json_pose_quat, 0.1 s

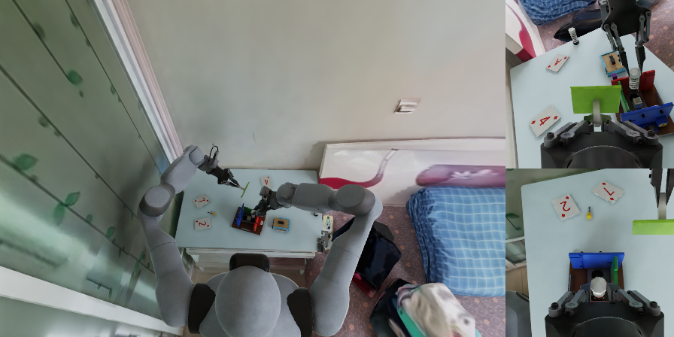R 492 12 125, 12 51 -85, 97 -24 -1, 25. L 610 97 181, -12 -67 -73, -91 38 -19, 10. Camera -103 -24 1396, 56 3 -83, 3 -100 -2
{"right": {"position": [0.492, 0.012, 0.125], "rotation": [0.170, -0.757, -0.593, -0.213], "gripper": 0.025}, "left": {"position": [0.610, 0.097, 0.181], "rotation": [0.245, 0.488, -0.793, 0.271], "gripper": 0.010}}

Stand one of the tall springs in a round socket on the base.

{"right": {"position": [0.491, 0.014, 0.115], "rotation": [0.171, -0.757, -0.594, -0.213], "gripper": 0.010}, "left": {"position": [0.610, 0.096, 0.187], "rotation": [0.273, 0.513, -0.769, 0.265], "gripper": 0.000}}
